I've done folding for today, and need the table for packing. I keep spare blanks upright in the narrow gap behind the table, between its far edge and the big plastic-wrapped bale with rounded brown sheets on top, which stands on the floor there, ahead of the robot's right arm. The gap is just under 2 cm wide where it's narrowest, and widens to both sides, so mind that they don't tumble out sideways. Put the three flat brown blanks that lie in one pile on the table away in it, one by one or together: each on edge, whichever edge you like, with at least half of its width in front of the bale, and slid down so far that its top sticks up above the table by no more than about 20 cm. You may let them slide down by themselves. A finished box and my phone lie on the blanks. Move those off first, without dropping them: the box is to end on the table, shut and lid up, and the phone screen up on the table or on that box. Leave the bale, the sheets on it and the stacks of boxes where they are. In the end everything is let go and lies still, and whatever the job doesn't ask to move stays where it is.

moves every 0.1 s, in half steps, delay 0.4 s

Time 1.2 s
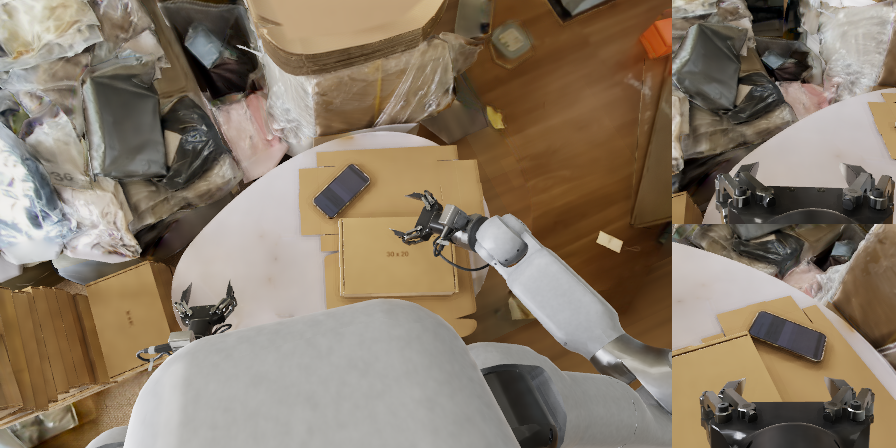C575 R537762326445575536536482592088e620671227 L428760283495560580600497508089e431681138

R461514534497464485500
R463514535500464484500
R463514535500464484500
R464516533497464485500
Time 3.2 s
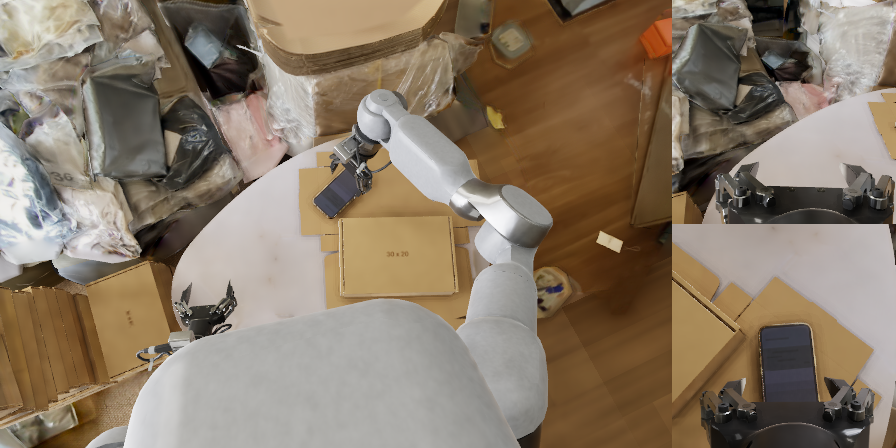C575 R506780349478596483433498574088e574683292 L428760283495560580600497508089e431681138

R498504504e492486514
Re499486511
R505500503
R505500503
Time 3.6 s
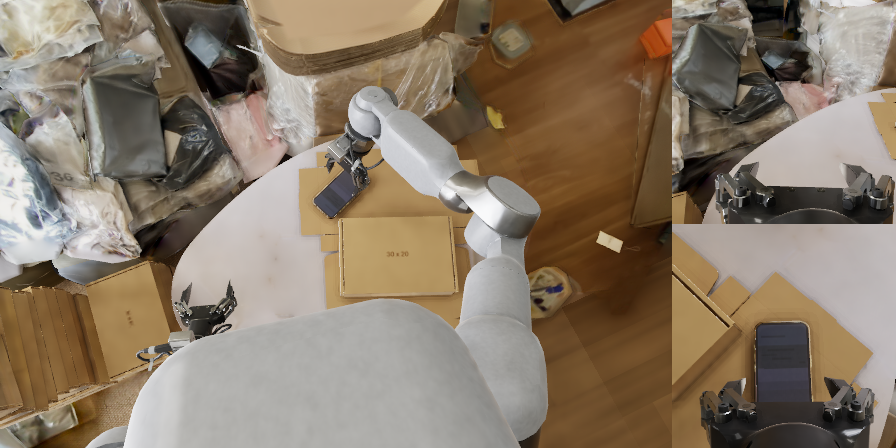C575 R504782350481597482429499571088e570681295 L428760283495560580600497508089e431681138

hold
hold
hold
hold
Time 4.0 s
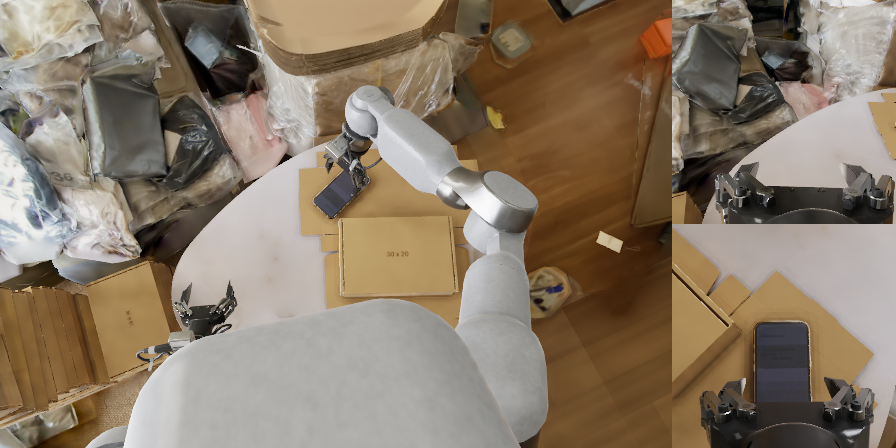C575 R504782350482597482429500570088e569680296 L428760283495560580600497508089e431681138

R501526498
R501552494
R503566490
R504564493
R504546497
R506532497
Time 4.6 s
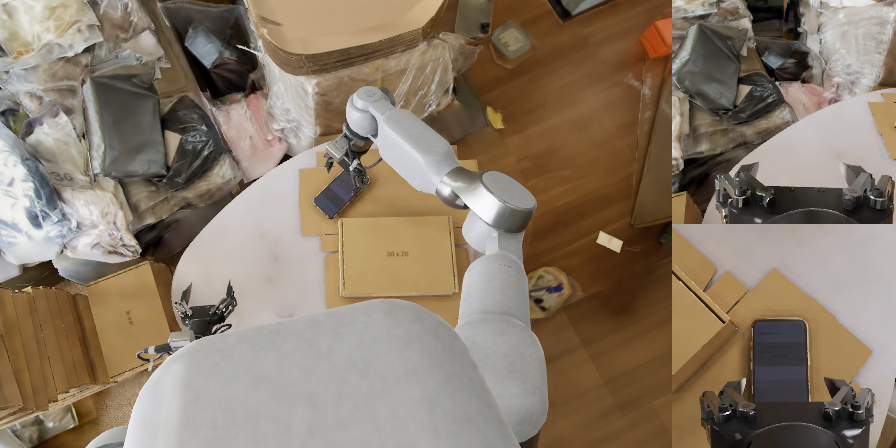C575 R504786351481597483429499570088e567681296 L428760283495560580600497508089e431681138

R504516500498500499481
R501506498499500502481
R501502498500500500487
R500500500500500500489
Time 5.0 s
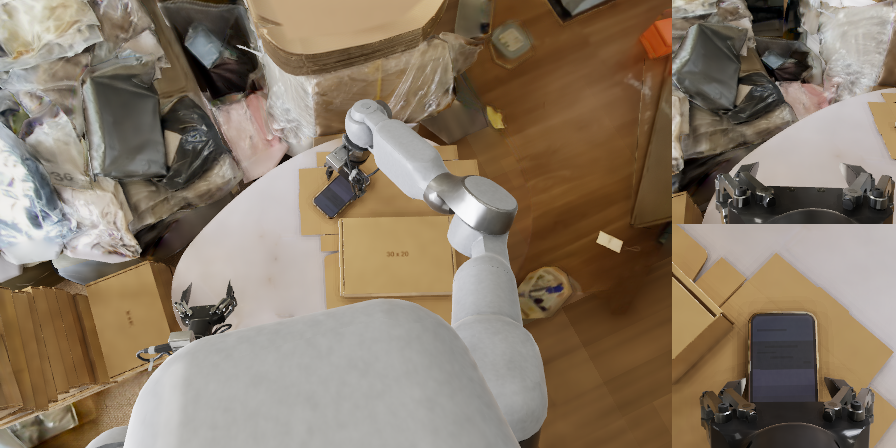C575 R504796350482597482429500570088e563684296 L428760283495560580600497508089e431681138

R498500499500500500489
R498500499500500500489
R497472501
R496442503
